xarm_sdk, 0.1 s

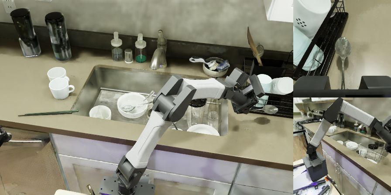R 407 -418 87, 33 -71 -62, -94 -28 -18, 12. Camera -551 -181 993, 72 14 -68, 19 -98 0
arm.set_servo_cartesian([407.4, -417.7, 87.0, -163.8, -50.0, -86.0])
arm.set_gripper_position(140)

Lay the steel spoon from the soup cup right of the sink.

arm.set_servo_cartesian([418.1, -437.7, 44.8, -163.1, -48.3, -89.6])
arm.set_gripper_position(0)
